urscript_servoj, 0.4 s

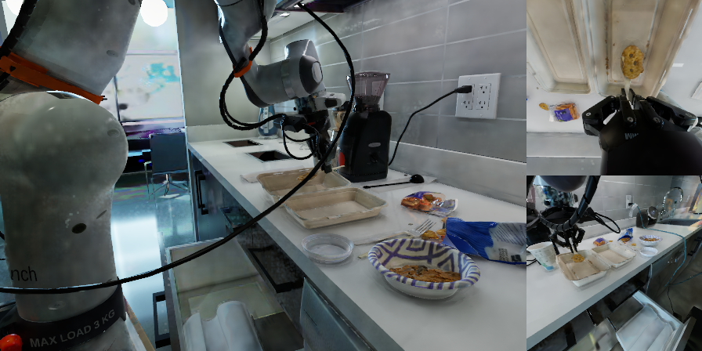R joints 13 25 6 -103 -17 139 45, 670 204 78, 23 -7 -97, 27 96 0, 10. Camera -12 -450 292, 56 79 -24, 81 -58 -4
servoj([0.2352, 0.4372, 0.1020, -1.8003, -0.2943, 2.4256, 0.7882])
rq_move(226)

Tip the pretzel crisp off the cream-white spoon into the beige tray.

servoj([0.4401, 0.3719, -0.1237, -1.9890, -0.7680, 2.7366, 1.2598])
rq_move(255)
